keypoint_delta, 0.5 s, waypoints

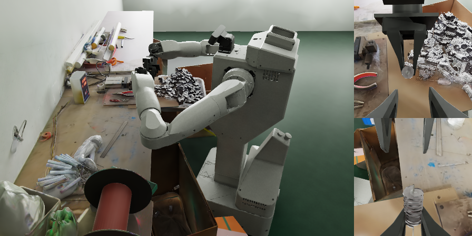R -164 868 1684, -10 55 -83, -99 0 12, 17. L -164 820 1618, 11 49 86, 99 1 -14, 36. Camera 1021, 0 56 83, 100 0 0

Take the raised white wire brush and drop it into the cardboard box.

R501505494494489493506489492 L501501500503500500494500501
